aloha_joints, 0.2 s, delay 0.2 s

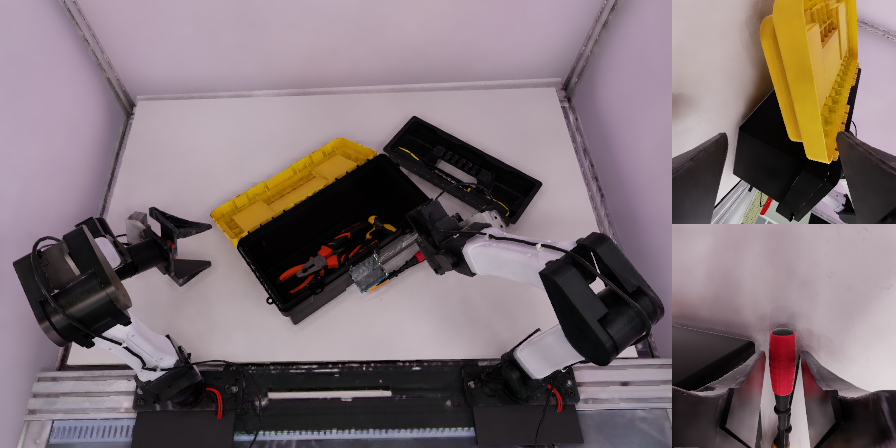R joints 34 84 36 -18 27 89, 278 -175 28, 57 -18 -80, -74 -53 -41, 32. L joints 33 93 35 -16 62 -31, 277 297 74, 60 -67 -43, 44 -17 88, 88. Camera -199 -9 956, 51 3 -86, -1 -100 -4
[0.582, 1.624, 0.619, -0.279, 1.086, -0.536, 0.99, 0.597, 1.465, 0.630, -0.307, 0.478, 1.558, 0.35]

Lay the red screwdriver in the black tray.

[0.582, 1.624, 0.619, -0.279, 1.086, -0.536, 0.99, 0.582, 1.482, 0.625, -0.270, 0.461, 1.535, 0.00]
